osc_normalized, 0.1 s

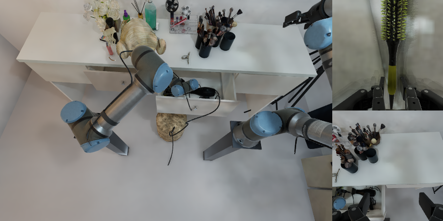R 374 -516 425, 51 1 -86, -2 -100 -2, 88. L 374 31 -260, 14 60 -79, -20 -76 -62, 31. Camera -277 11 935, 39 1 -92, 6 -100 2

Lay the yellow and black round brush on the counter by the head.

[0.000, 0.000, 0.000, 0.000, 0.000, 0.000, -1.00, 0.002, 0.004, -0.005, 0.000, 0.000, 0.000, 0.29]
